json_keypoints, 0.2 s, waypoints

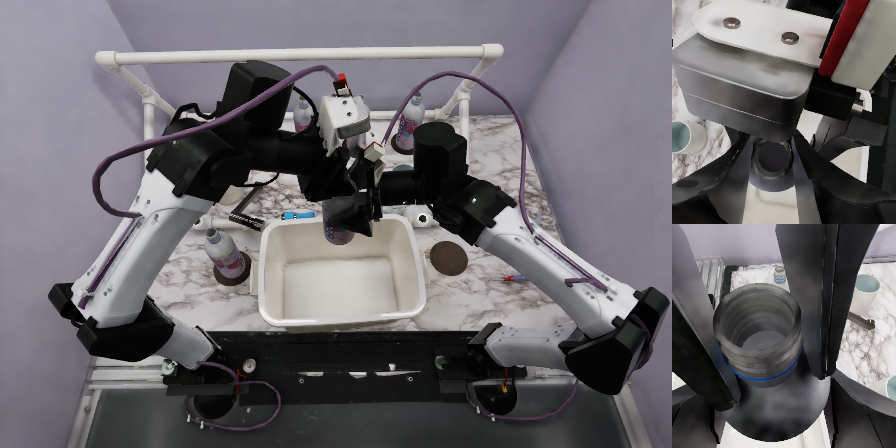R 225 21 333, 9 98 -19, 100 -9 0, 64. L 226 0 405, 21 -86 -47, -97 -24 0, 33. Camera -112 25 855, 49 -1 -87, -2 -100 0
{"right": {"points": [214.5, -96.0, 356.8, 183.1, 24.9, 333.5, 266.5, 17.6, 333.5]}, "left": {"points": [201.0, 102.7, 461.3, 200.0, -6.3, 404.6, 251.8, 6.2, 404.6]}}

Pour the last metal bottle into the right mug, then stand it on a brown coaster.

{"right": {"points": [213.5, -96.1, 356.8, 185.5, 24.5, 333.5, 262.1, 17.8, 333.6]}, "left": {"points": [195.6, 115.0, 463.4, 174.1, 0.5, 408.5, 265.2, 21.7, 408.3]}}
